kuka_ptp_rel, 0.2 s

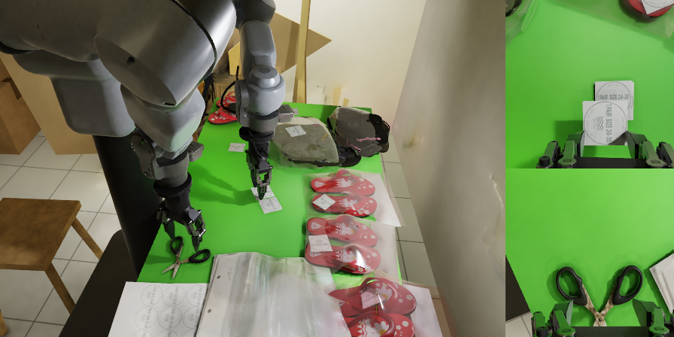R joints 38 55 -128 133 99 -27 35, 182 -186 47, 0 0 -100, 93 -36 0, 66. L joints 6 -64 60 -100 -148 -12 -83, 326 2 52, 0 0 -100, 44 -90 0, 47. Camera 417 -737 748, -11 76 -64, 99 14 0

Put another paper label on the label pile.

R: PTP_REL {A1 0.02, A2 -0.01, A3 -0.02, A4 0.08, A5 -0.05, A6 0.04, A7 0.02}
R: GRIP(66.5)
L: PTP_REL {A1 0.14, A2 -0.64, A3 0.29, A4 2.42, A5 0.06, A6 1.30, A7 1.27}
L: GRIP(45.1)
